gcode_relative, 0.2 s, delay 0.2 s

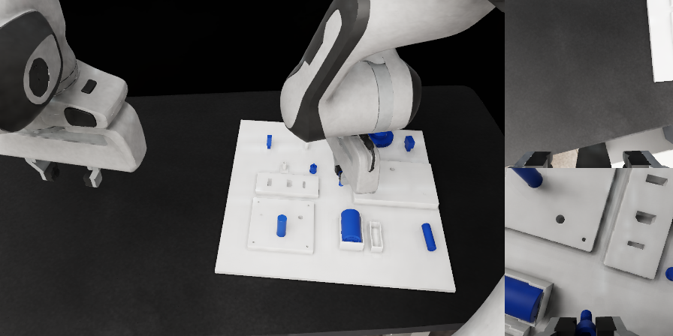R 475 -204 78, -10 -1 -100, 99 12 -10, 11. L 332 191 257, 0 0 -100, -26 -97 0, 43. Camera -121 3 710, 70 -6 -71, -8 -100 0

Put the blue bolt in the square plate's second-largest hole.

T1 G91 G1 X-11.6 Y21.1 Z-3.1 A0.1 B1.3 C2.7 S0.0
T2 G91 G1 X0.0 Y0.0 Z0.0 A0.0 B0.0 C0.0 S43.3
